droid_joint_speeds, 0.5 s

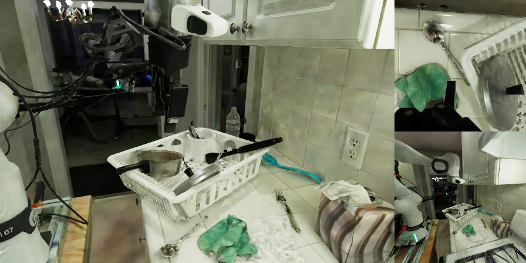R joints -2 -36 -12 -146 4 105 -16, 333 -46 317, -7 21 -98, -7 97 21, 67. Camera 250 -507 462, 29 89 -34, 95 -31 0

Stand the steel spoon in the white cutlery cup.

[0.05, 0.07, -0.09, -0.28, -0.10, 0.40, -0.35, 0.31]
